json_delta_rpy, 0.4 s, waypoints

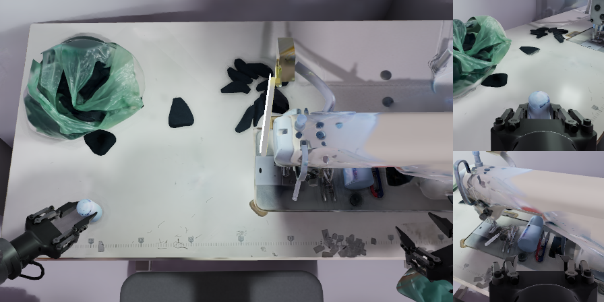R 296 -350 141, 74 29 -61, 36 -93 0, 66. L 352 254 42, 61 -59 -53, -70 -71 0, 35. Camera 110 -16 1091, 32 0 -95, -1 -100 0

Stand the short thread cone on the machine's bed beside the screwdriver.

{"right": {"position": {"x": 0.3, "y": -0.1, "z": 0.1}, "rotation": {"roll": 0.0, "pitch": 0.0, "yaw": -0.1}, "grip": 0.75}, "left": {"position": {"x": -9.4, "y": -135.9, "z": 38.8}, "rotation": {"roll": -0.3, "pitch": -0.3, "yaw": -1.4}, "grip": 0.00}}
